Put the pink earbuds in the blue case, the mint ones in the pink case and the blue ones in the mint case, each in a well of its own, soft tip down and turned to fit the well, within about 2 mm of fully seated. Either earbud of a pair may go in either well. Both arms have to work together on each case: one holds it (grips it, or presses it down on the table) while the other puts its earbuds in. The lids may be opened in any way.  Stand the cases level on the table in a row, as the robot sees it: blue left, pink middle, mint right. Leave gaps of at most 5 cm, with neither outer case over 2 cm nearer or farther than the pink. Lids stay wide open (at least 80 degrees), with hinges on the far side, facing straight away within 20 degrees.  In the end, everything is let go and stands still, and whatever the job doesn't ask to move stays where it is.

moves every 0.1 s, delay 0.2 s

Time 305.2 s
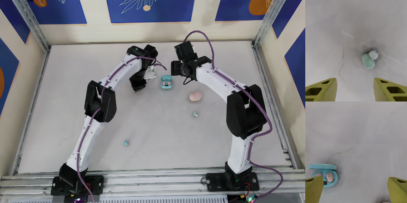C559 R533708418500578562600500501071 L474728410476596516548526416038

L504496500510470497500
L505496500510470497500
L505496501511471497500
L504498499510471497500
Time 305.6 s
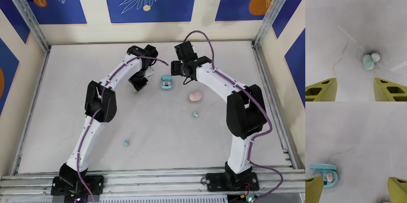C559 R533708418500578562600500501071 L474728410475595516570529435038

L504497499510471496500
L504497500510470496500
L504496500511471496500
L504496501511471497500
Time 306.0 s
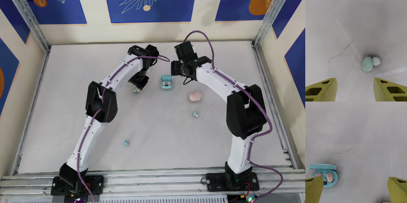C559 R533708418500578562600500501071 L474727409474595516585530458038

L504496500511471497500
L504495500511471497500
L504496501511471497500
L504496501512471497500
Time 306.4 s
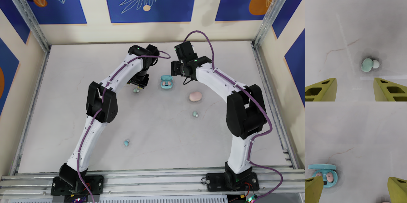C559 R533708418500578562600500501071 L474727409473595517594529484038

L504497501512471497500
L503497500511471497500
L503496500511471497500
L503496500512471497500
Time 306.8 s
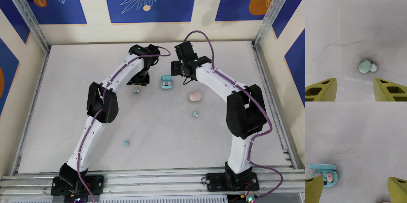C559 R533708418500578562600500501071 L475726408473595517596525512038

L503496501512471497500
L503496500512471497500
L503496500512471497500
L502496501512471497500
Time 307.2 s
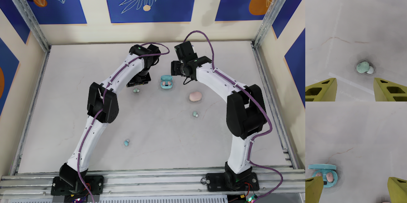C559 R533708418500578562600500501071 L475725408472594518590519540038

L502499501512471497500
L501502502512471497500
L500508502510477498500
L500514502508484499500
